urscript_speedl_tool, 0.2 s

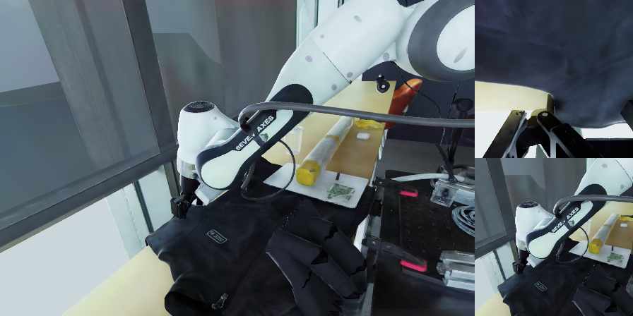R -175 424 564, -24 96 17, -56 1 -83, 69. Camera 444, -4 41 91, 100 9 0

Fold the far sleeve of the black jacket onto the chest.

speedl(in_tool([-0.003, 0.000, -0.087, 0.02, -0.09, 0.03]), a=5)
rq_move(167)
